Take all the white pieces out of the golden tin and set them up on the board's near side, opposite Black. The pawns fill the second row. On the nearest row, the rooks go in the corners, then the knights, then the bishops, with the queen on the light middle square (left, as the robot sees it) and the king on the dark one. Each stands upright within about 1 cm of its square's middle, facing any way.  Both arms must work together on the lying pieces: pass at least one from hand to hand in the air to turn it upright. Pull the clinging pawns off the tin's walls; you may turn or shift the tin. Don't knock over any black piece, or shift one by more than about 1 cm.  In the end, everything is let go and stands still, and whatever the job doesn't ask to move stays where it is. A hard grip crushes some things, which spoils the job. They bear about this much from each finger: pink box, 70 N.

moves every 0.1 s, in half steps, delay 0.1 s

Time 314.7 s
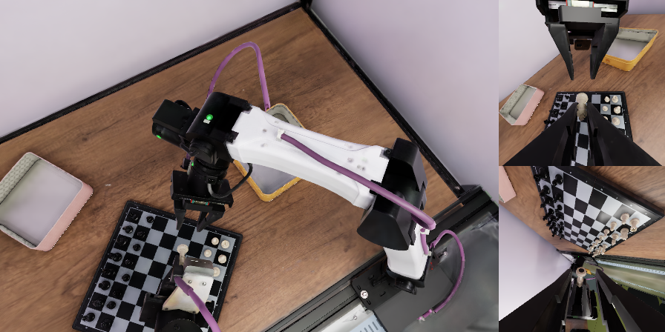C569 R476650276468575442592538498032 L475647261495555584593532485012

R562480527544462521500 L523560456434500491500
R563480527546462523500 L521556456434500491500
R562482533548462522500 L521552456434500491500
R560488535548462522500 L519550453434498491500
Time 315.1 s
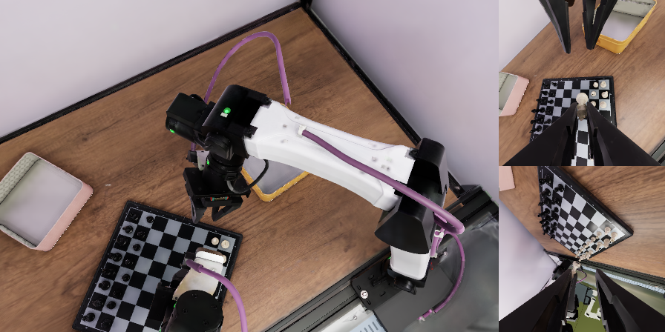C569 R484649279471582451588544521032 L479652258498575566594524476012

R555490537548462522500 L517550453434498491500
R552492539550462524500 L514548450434496491500
R548492540549462526500 L514546450434496491500
R546490542551462526500 L514552450439496490500
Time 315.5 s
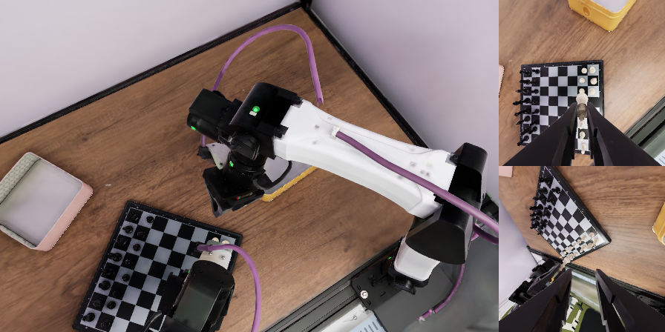C569 R492648283472588463579543543032 L483657255501590543595513470012

R543488543551460528500 L514558450441496490500
R541488544551460526509 L508566457456496494500
R541490544551462526509 L504566466470496495500
R539490544551462526510 L502566476482496496500
